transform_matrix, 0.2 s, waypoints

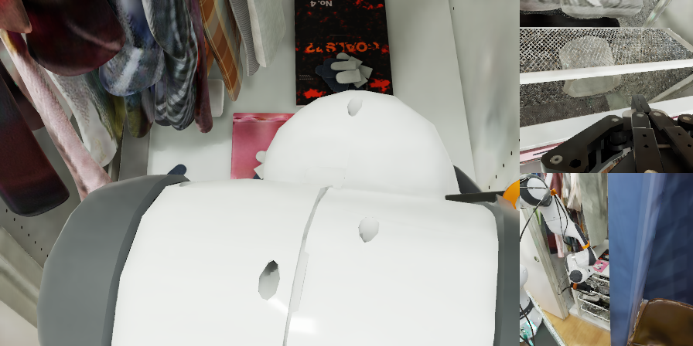R 467 118 -6, 55 57 -60, -56 79 24, 0. Camera 149 61 869, 41 15 -90, 31 -95 -2
matrix: -0.616 -0.561 0.554 0.467 -0.205 0.792 0.575 0.118 -0.761 0.241 -0.602 -0.006; gripper: 0.000

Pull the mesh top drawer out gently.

matrix: -0.616 -0.561 0.554 0.476 -0.205 0.792 0.575 0.124 -0.761 0.241 -0.602 -0.016
